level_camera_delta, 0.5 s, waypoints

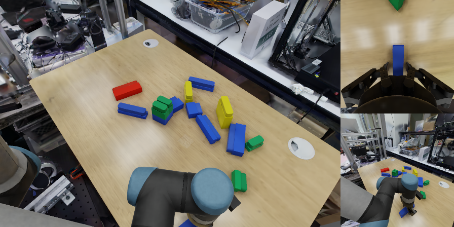R 78 648 110, 0 100 0, 56 0 -83, 52. Camera 671, 0 79 61, 100 0 0

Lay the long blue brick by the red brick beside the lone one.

R493447510500500500501
